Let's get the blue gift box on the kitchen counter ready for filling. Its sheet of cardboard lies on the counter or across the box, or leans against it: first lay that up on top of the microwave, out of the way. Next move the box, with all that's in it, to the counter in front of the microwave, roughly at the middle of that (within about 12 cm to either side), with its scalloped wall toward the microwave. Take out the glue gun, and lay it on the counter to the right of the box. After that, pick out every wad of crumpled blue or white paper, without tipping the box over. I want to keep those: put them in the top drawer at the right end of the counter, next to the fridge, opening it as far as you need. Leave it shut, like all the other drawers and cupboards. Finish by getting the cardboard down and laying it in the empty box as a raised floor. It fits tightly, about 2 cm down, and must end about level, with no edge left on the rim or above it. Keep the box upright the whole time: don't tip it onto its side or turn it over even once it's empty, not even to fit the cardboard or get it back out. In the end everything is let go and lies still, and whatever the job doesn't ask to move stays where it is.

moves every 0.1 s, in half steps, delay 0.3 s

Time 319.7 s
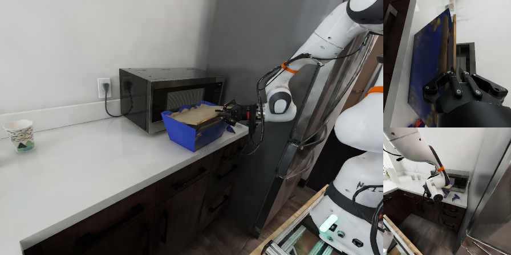C525 R540578469405523522480403515020e625464393

R499502498491502491506
R496502502482502482506
R492498506475502470506
R486492509470500465500
R484490514469502462507
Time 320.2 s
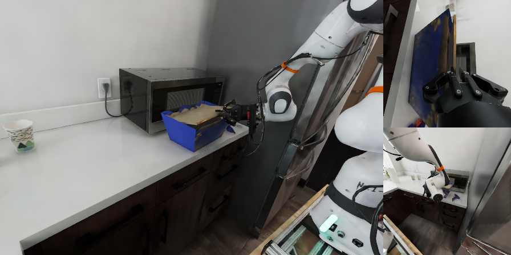C525 R540579468406525522478404517023e624463392

R485492516469502462507
R487498515467504463505
R492504515467504463500
R493510514467504463500
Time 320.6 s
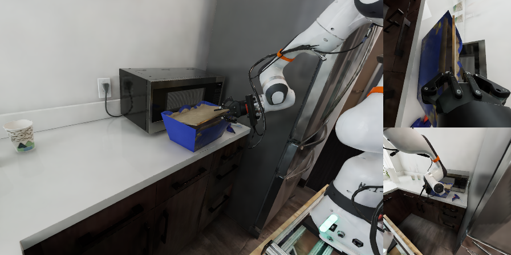C525 R539579468412545517461413530031e622460386

R493514514467504463500
R493514514467504463500
R493516514465506463500
R500514509474506473500
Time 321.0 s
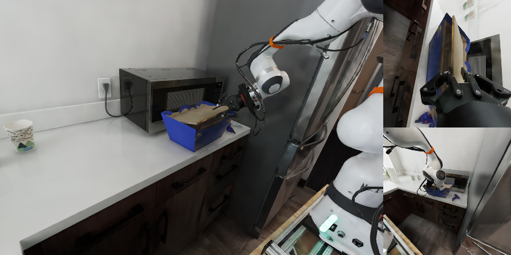C525 R539578468424564508444429542034e619459382

R505516506481506483500
R513516500484504490500
R522514494488502493500
R523502489489502496500
